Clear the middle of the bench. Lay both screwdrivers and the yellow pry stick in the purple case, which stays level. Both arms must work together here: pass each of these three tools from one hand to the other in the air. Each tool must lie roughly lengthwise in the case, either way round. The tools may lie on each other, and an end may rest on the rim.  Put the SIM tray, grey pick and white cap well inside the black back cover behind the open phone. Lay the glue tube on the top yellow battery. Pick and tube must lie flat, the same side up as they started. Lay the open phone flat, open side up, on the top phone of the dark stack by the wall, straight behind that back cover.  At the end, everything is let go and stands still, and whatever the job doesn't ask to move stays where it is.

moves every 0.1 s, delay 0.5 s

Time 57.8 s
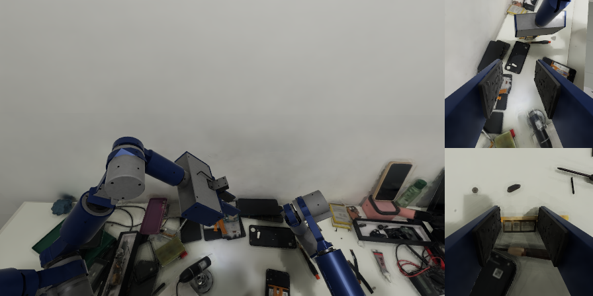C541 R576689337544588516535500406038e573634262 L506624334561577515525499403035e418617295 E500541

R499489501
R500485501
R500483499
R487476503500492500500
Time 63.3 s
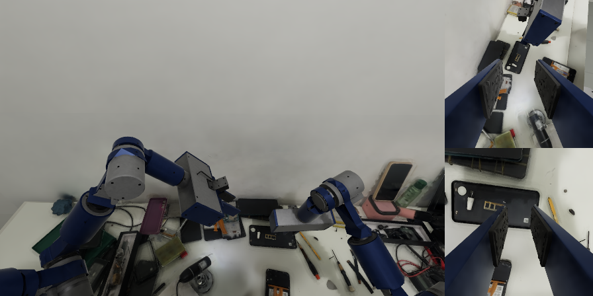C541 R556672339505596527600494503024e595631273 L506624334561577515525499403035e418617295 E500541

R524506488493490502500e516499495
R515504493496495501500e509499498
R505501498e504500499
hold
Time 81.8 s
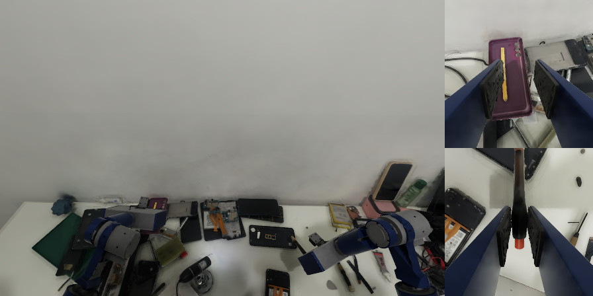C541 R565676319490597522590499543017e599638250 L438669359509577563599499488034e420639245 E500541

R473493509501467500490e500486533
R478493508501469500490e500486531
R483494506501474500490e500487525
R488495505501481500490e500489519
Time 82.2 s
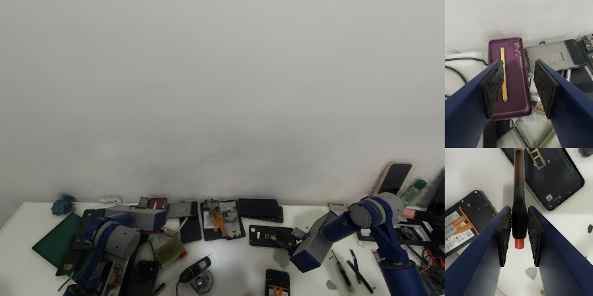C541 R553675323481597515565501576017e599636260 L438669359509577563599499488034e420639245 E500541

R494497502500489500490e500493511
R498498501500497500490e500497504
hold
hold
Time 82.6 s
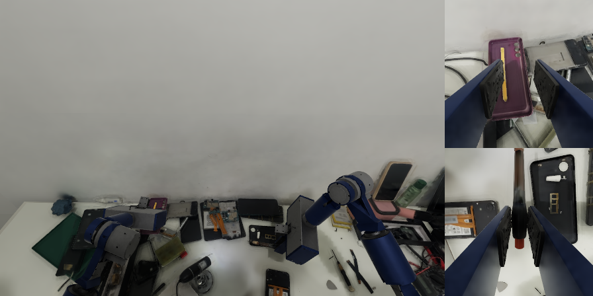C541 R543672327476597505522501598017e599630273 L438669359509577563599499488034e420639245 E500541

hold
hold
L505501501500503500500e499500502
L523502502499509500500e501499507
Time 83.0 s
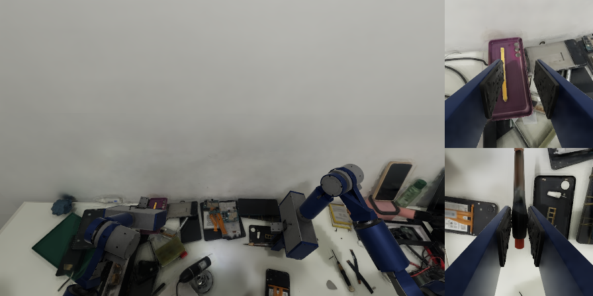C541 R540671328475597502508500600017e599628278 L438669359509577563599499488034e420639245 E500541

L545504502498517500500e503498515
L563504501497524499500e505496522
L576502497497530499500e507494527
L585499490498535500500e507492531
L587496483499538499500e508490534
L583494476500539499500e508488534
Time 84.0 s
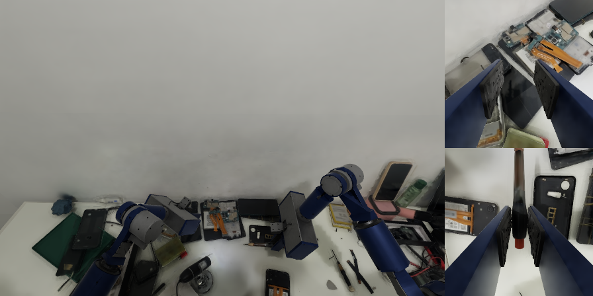C541 R540671328475597502508500600017e599628278 L478672356540580544576498435034e423636259 E500541

L532490471502524498500e505487520
L521493478501518499500e505490515
L511495488500510499500e503494509
L504497496500503499500e501498503
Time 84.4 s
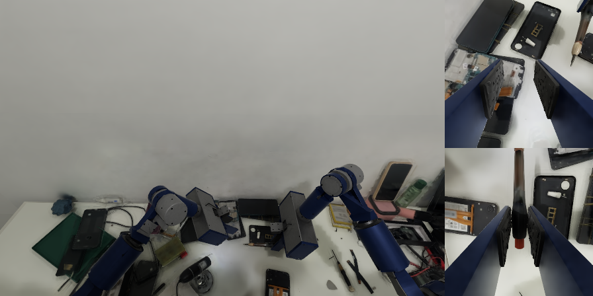C541 R540671328475597502508500600017e599628278 L510669343560579515528497404034e427631273 E500541

hold
hold
hold
hold
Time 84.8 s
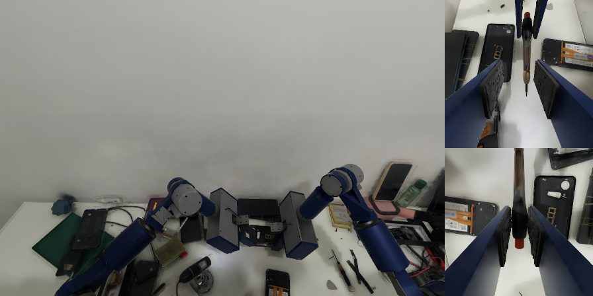C541 R540671328475597502508500600017e599628278 L523665332563577496495499400034e429626280 E500541

L505504499
L509507497
L511508497
L511508497
L511507496
L511508497
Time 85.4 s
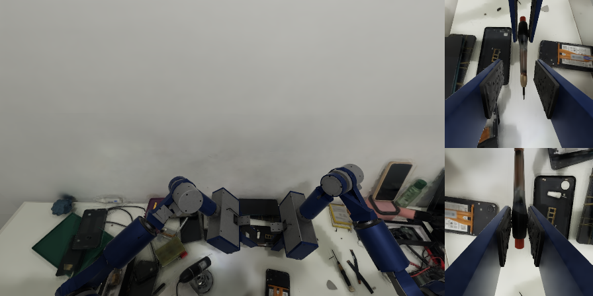C541 R540671328475597502508500600017e599628278 L524665331563577495493499400034e430625281 E500541

L508506498
L503502499500500500466
L500500500500500500466
L500500500500500500489
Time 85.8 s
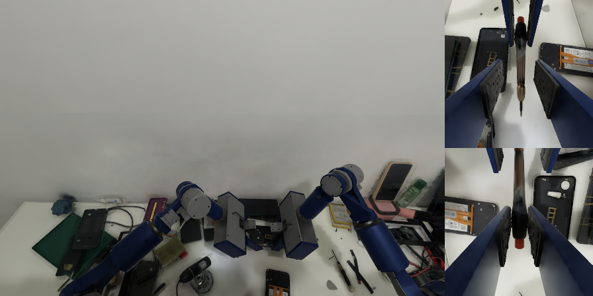C541 R540671328475597502508500600017e599628278 L528668329563577495494499400034e432625280 E500541

L501500500500500500490
L500500500500500500490
hold
R500500500500500500514
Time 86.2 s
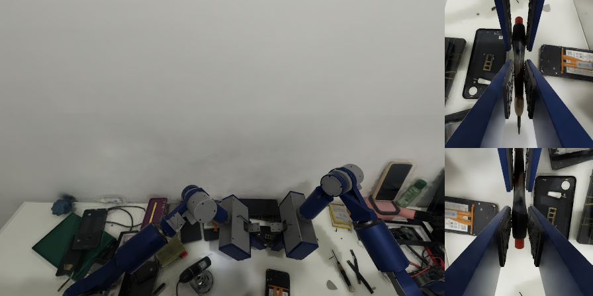C541 R540671328475597502508501600017e599628278 L531670329563577495494499400011e433625280 E500541

R500500500500500500514
R500500500500499500505
hold
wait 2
R500483500 L490490501
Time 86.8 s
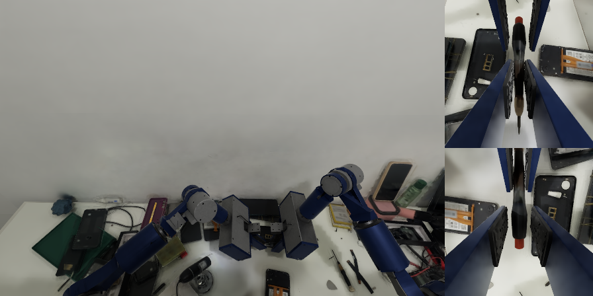C541 R540671328475597501508501600027e599628278 L531670329563577495494499400011e433625280 E500541

R500466500 L480481501
R508463500 L474478501
R516465499 L469479502
R510481500 L481489501
R502496500 L495499501
L500500500
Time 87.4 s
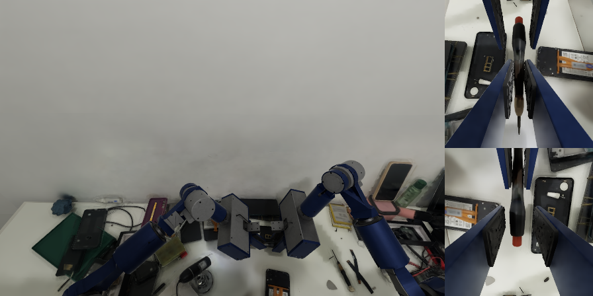C541 R540667327475597501507501600030e599626280 L529667328564577495493500400011e432625280 E500541

hold
hold
hold
L499501503500498500490e501500499
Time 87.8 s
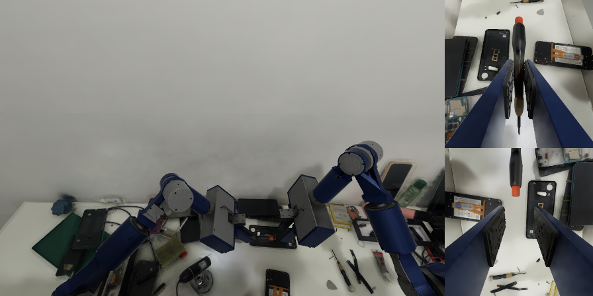C541 R544654329475597503507499600030e600623286 L519660329564577495493500400011e427626280 E500541

L496503509500493501490e501502496
L491505517499487501490e501504492
L485508525498482501490e502506488
L478511532498476501490e503508483
L471512536498471501490e503510479
L462514537498468501490e503510477
L453515536498466501490e502510475
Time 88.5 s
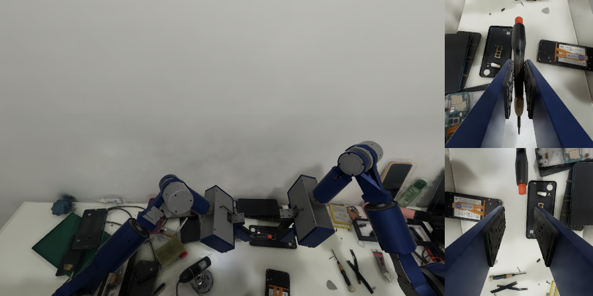C541 R544654328475597502507499600030e600623285 L518661332563577500501499400011e427627279 E500541

L443515534498465501490e503509474
L436515530499465501490e503508473
L432515523500465501490e503507472
L429513515501466501490e503506471
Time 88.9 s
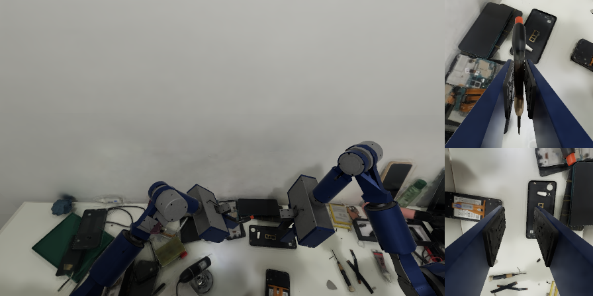C541 R544654328475597502507499600030e600623285 L506666346558579521539496408011e428631271 E500541

L430510509502468502490e503505474
L434508504502472502490e502503477
L442505500503477502490e502502480
L451503497503481502490e502501483
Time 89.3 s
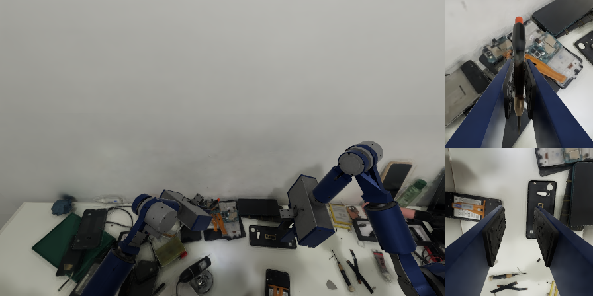C541 R544654328475597502507499600030e600623285 L481672360538580546581495442011e429635261 E500541

L465502496502486501490e502501488
L480501497501492501490e501500494
L493501499e500500498
hold
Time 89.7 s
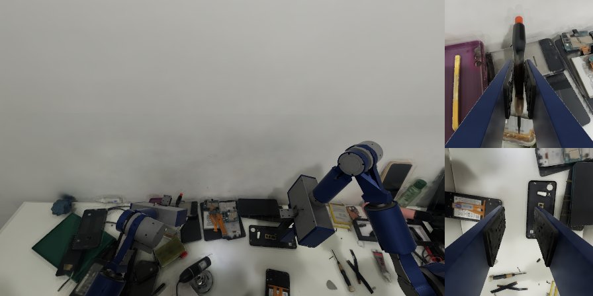C541 R544654328475597502507499600030e600623285 L451676364512579560599498484011e430637250 E500541

hold
hold
hold
L497505499500502500490
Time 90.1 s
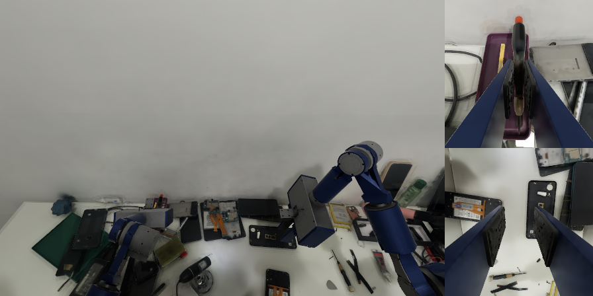C541 R544654328475597502507499600030e600623285 L439677363499577564600500501011e430637245 E500541

L494510498500503500490
L493512498499504500490
L495508499
L497507500
L499509500
L500508500
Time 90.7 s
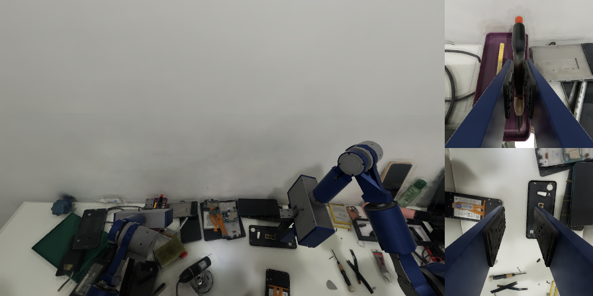C541 R544654328475597502507499600030e600623285 L438678363501577564600499501011e429637245 E500541

L500506500
L500503500500500500514
L500501499500500500509
hold
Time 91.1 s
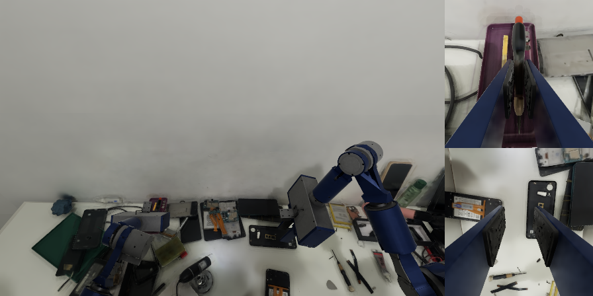C541 R544654328475597502507499600030e600623285 L436682363502577563600499497011e426638244 E500541

hold
hold
hold
hold
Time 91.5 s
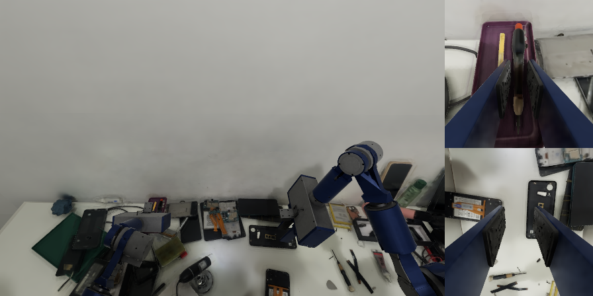C541 R544654328475597502507499600030e600623285 L437683363503577564600499497020e426638244 E500541

L500486500
L500471500
L509469497500508500514
L520472494501517500514
L524474493501519500500
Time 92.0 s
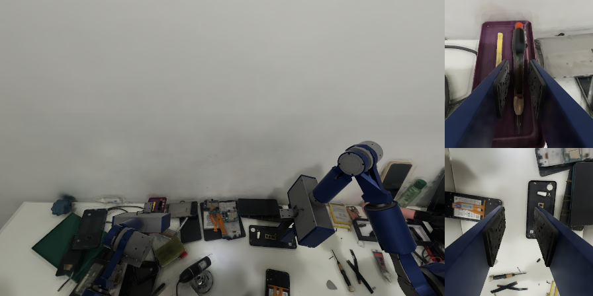C541 R544654328475597502507499600030e600623285 L437683363503577564600499497020e426638244 E500541

L523474493500518500500
L513484497500510499500
L503495500
hold
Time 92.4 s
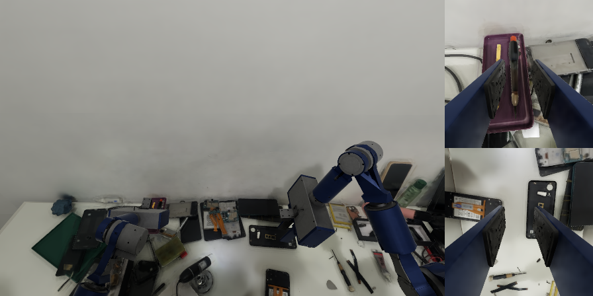C541 R544654328475597502507499600030e600623285 L439673361508578563599499489032e425638246 E500541

hold
hold
R501501501500503501500e500503497
R501505501499510504500e498510487
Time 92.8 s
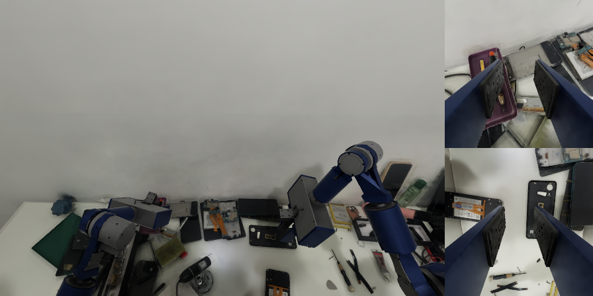C541 R544654328475597502507499600030e600623285 L446665359521577560595499469034e420639250 E500541

R504510501499518507500e496518475
R511515500498526508500e495524463
R522522498497533508500e494526453
R536528494496538506500e493526444
R550533487495541503500e493522438
R562535479495542500500e494517435
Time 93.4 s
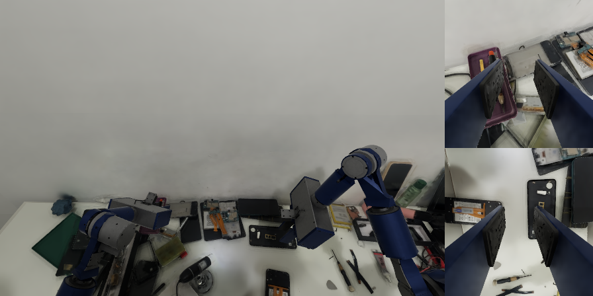C541 R544656328471596504518501598030e599626281 L446665359521577560595499469034e420639249 E500541

R571533470495541496500e495511436
R571528464496536493500e496505442
R564521462496529491500e497501450
R550514466496522492500e498499463
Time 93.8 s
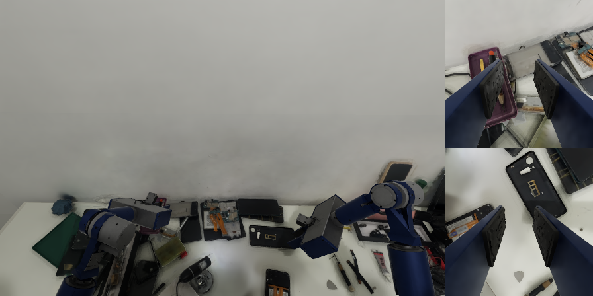C541 R556665327467593518564508576030e596636261 L446665359521577560595499469034e420639249 E500541

R530508478498512495500e499498477
R511503492499504498500e499499490
R501501499
R500501499
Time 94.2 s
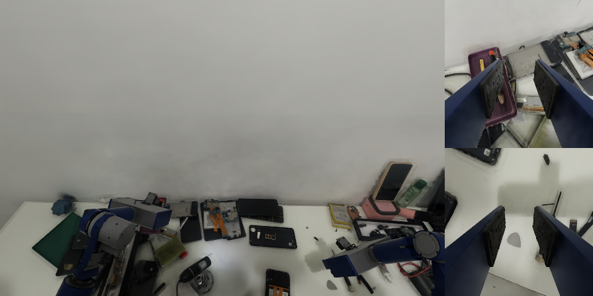C541 R585678315487596526596505528030e594641236 L446665359521577560595499469034e420639249 E500541

hold
hold
R500505503501501500500
R500511504501503500500
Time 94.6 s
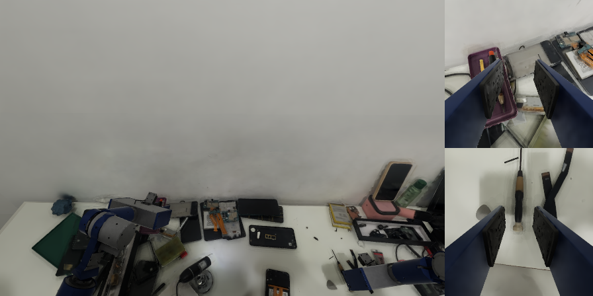C541 R596681307498597524599500511030e594640227 L446665359521577560595499469034e420639249 E500541

R500511503500503500500
R500511502
R499513500
R500513500
R500509500
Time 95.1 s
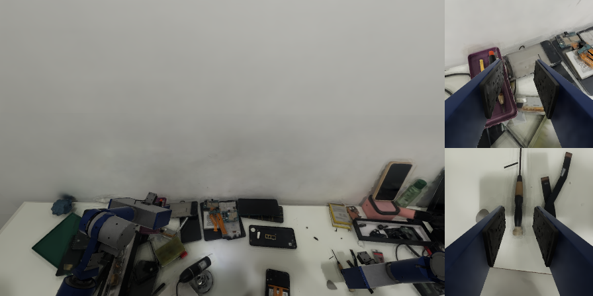C541 R596682309498597526599499510030e593640227 L446665359521577560595499469034e420639249 E500541

R500505500
R500503499500500500470
R500501499500500500470
R500500500500500500489
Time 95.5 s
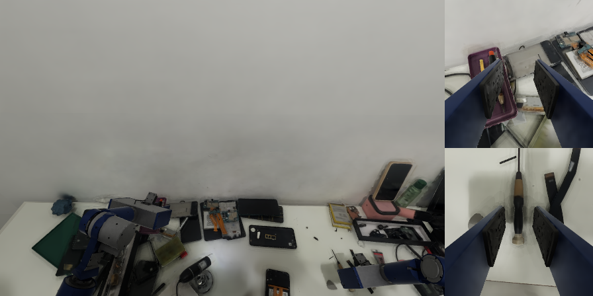C541 R596687309499597526600499508030e591640225 L446665359521577560595499469034e420639249 E500541

R500500500500500500489
R500500500500500500489
R500495500
R500490500
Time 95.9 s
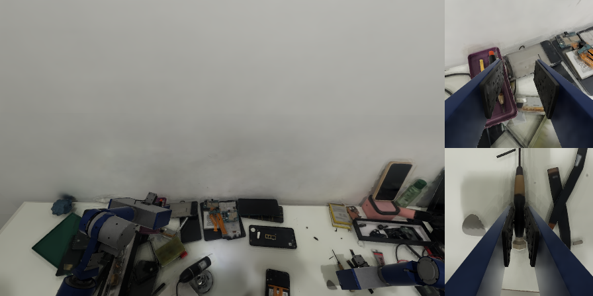C541 R596689309499597526600499508012e591640224 L446665359521577560595499469034e420639249 E500541

R500484500
R500479500
R488473504500492500490
R476469508500484500490
R485481507501489500490
R497495503
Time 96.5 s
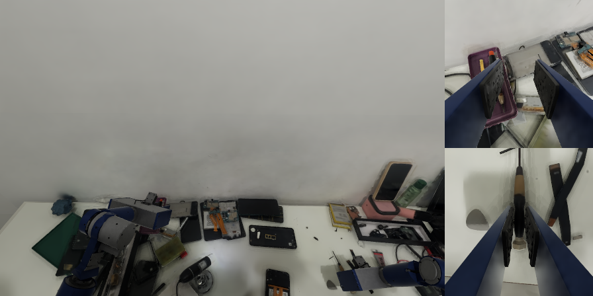C541 R596687308498597525600500508012e591640225 L446665359521577560595499469034e420639249 E500541

hold
hold
hold
R496501502499498501490e499500503
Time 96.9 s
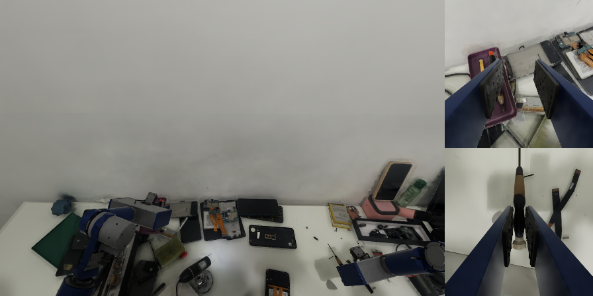C541 R590676311495597525598500521012e594641233 L446665359521577560595499469034e420639249 E500541

R484502509499491502490e496500512
R468502516499482503490e492500521
R454501522499473504490e489498531
R445498525500467505490e487496538
R440494524501463504490e486493541
R439492520502459501490e485490542
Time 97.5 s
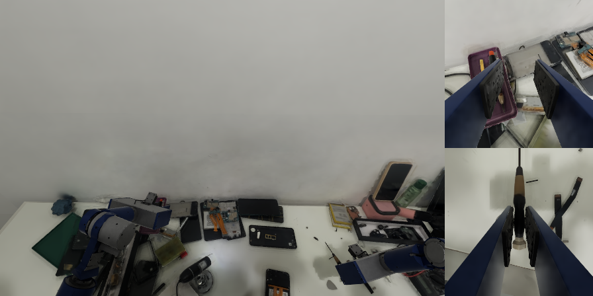C541 R588676311493597524597501526012e594641236 L446665359521577560595499469034e420639249 E500541

R443490517503459499490e486488542
R451490512503462498490e488486538
R462491508503467497490e490487532
R473492506503475497490e492489524
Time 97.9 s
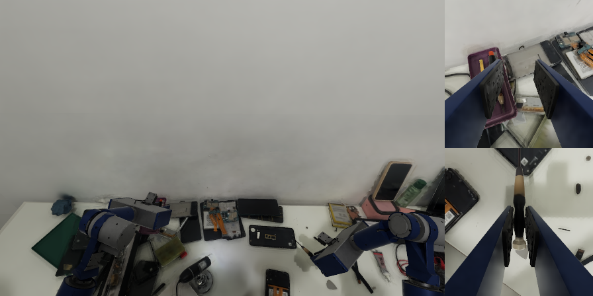C541 R568676320478596516576506565012e589639249 L446665359521577560595499469034e420639249 E500541

R485495504502486498490e495493513
R495498502501496499490e498497505
hold
hold
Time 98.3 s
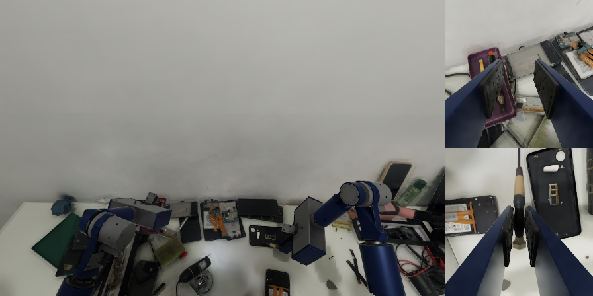C541 R545673327473596505526503596012e584635265 L446665359521577560595499469034e420639249 E500541

hold
hold
L507501500500503500500e501500503
L528503501499510500500e503498509
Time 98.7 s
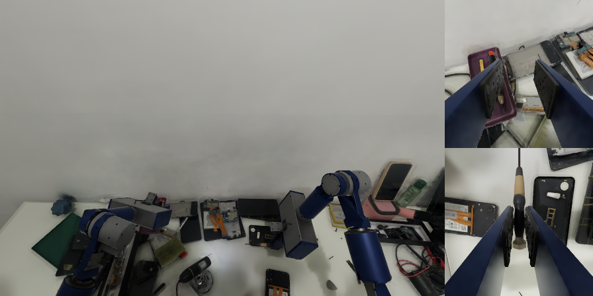C541 R540671328475597502508500600012e582632271 L446665359521577560595499469034e420639250 E500541

L554504499498520500500e505496518
L574503495499528500500e507494525
L586501488499534500500e509491530
L591499480499538500500e510488534
L589497471500540499500e511486535
L581495465501539499500e511484534
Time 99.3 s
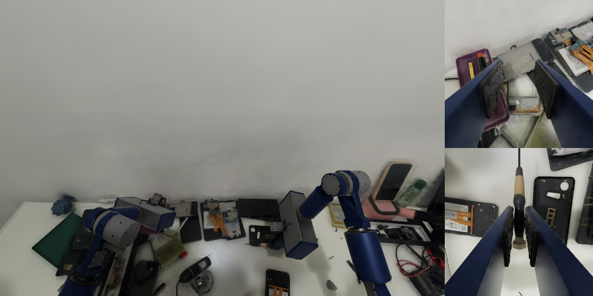C541 R540671328475597502508500600012e582632271 L454666359527578556591499459034e421638252 E500541

L568496461500536499500e510483532
L553495463500532499500e509483529
L539495467501526499500e508485523
L527495475501519499500e506488516
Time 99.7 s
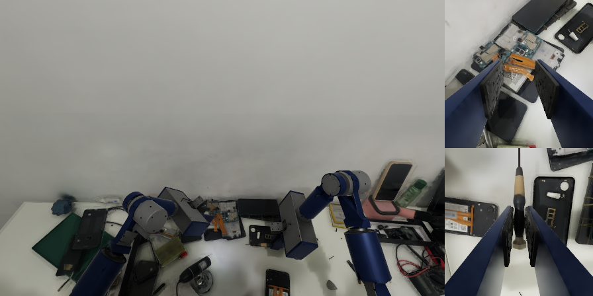C541 R540671328475597502508500600012e582632271 L491667352551579534557498418034e424634265 E500541

L514497486500511499500e504492510
L505499496500504499500e501497504
hold
hold
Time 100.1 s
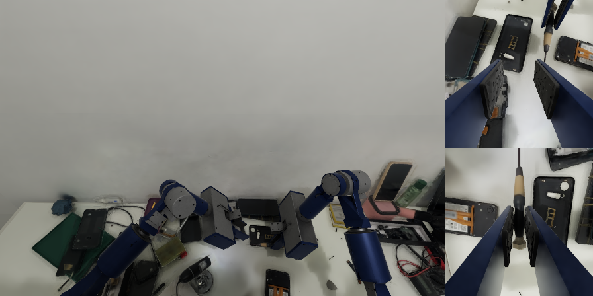C541 R540671328475597502508500600012e582632271 L519666336562578504508499400034e429628277 E500541

hold
hold
L504503499
L509507497
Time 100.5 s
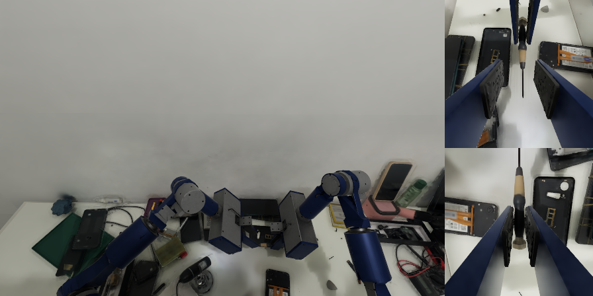C541 R540671328475597502508500600012e582632271 L524665331563577495493499400034e430625281 E500541

L511509497
L510509497
L510508497
L510509497
L510509498
L507506498
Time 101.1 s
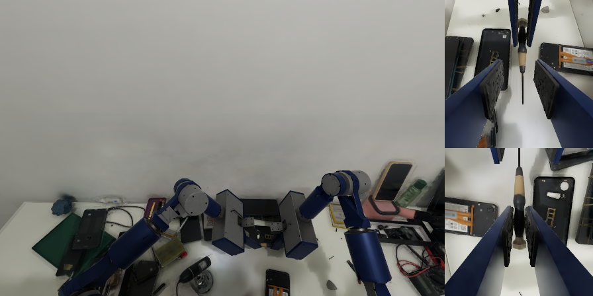C541 R540671328475597502508500600012e582632271 L527667330563577495493499400034e431625281 E500541

L503502499500500500466
L501500500500500500466
L500500500500500500488
L500500500500500500489
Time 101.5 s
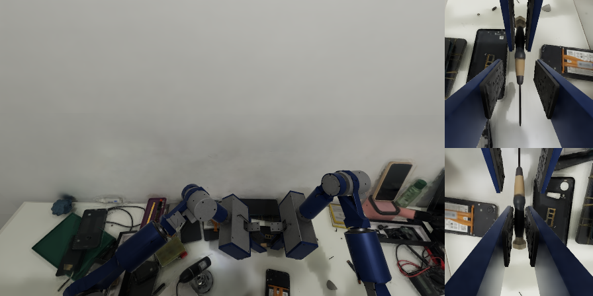C541 R540671328475597502508500600012e582632271 L531671329563577495493499400034e434624280 E500541

L500500500500500500489
R500500500500500500514
R500500500500500500514
R500500500500500500506
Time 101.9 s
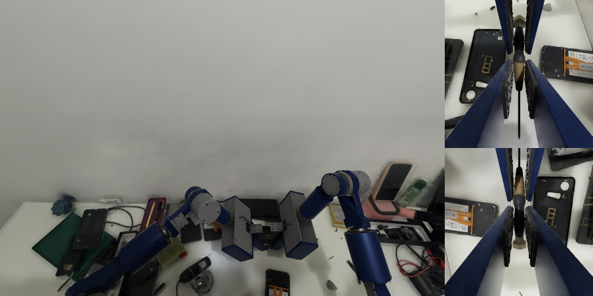C541 R540671328475597502508500600012e582632271 L532672329563577495493499400012e435624280 E500541

hold
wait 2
R500483499 L490490501
R500466500 L480481502
R507463501500499500510 L474478501
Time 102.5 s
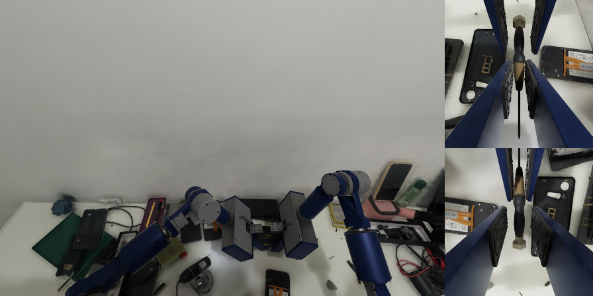C541 R540671328475597502508500600025e582632272 L532672329563577495493499400012e434624280 E500541

R515464500500500500510 L468480502
R510480500 L482489501
R502496500 L496499500
R500500500
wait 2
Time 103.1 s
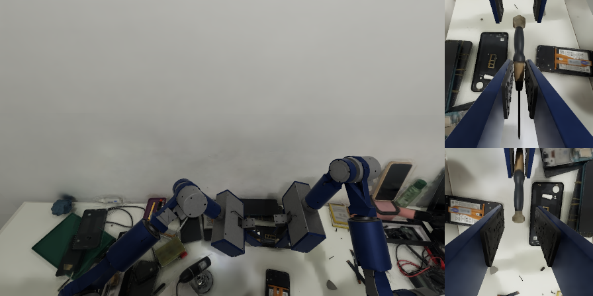C541 R542658327475597501508501600034e581629277 L525663329564577495492500400012e431625280 E500541

L498500503500498500490e500501499
L494501512499492500490e500503495
L488503523499485500490e501506489
L480506532499478500490e500509483
L469508540498472499490e500511479
L457510543498467499490e500512475
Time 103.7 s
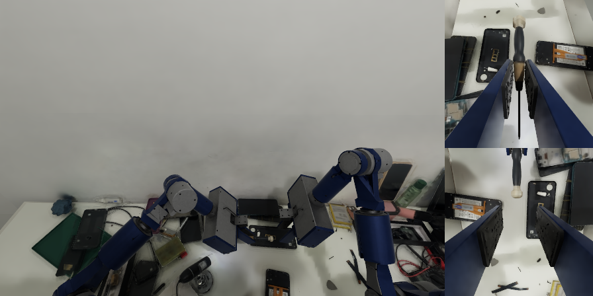C541 R544654328475597503508500600035e582627280 L521662330564577495493500400012e428626280 E500541

L443514544498463500490e500512472
L431516541498462500490e501511470
L420517534498461500490e501510469
L412516526499461501490e501508469
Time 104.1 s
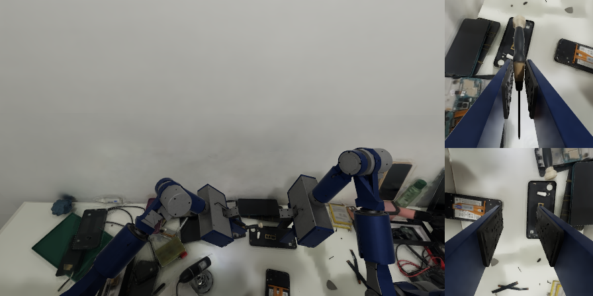C541 R544654328475597503508500600035e582627280 L513664341563577511520498402012e428629275 E500541

L409515516500463502490e501507470
L410514507500466503490e501505472
L418511499501471503490e501503475
L432507494502477503490e501502479
